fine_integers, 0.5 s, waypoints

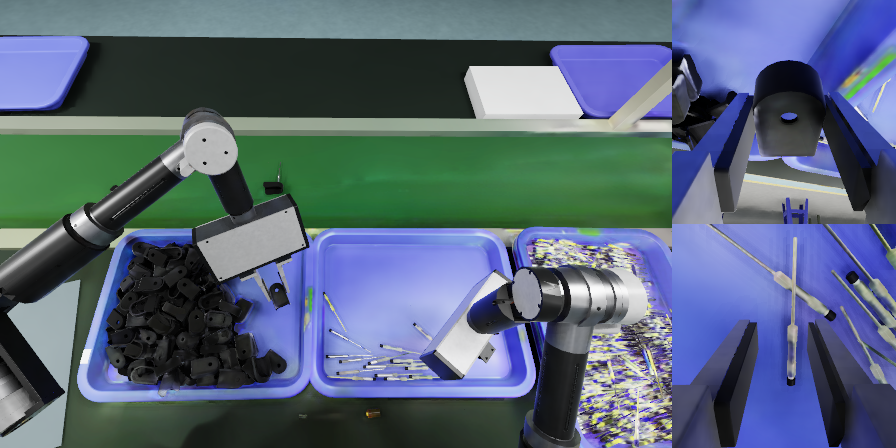R 330 -296 53, 0 -4 -100, -72 69 -3, 20. L 407 3 90, -42 -19 -89, 41 -91 0, 26. Camera 253 -92 630, 47 -2 -88, -1 -100 2
33033,-29553,5252,12223,-28809,554,1961,40659,335,8972,28957,6290,-7026,2595

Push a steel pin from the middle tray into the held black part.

33204,-29272,4270,12023,-28891,575,2000,40663,335,8976,28957,6290,-7024,0
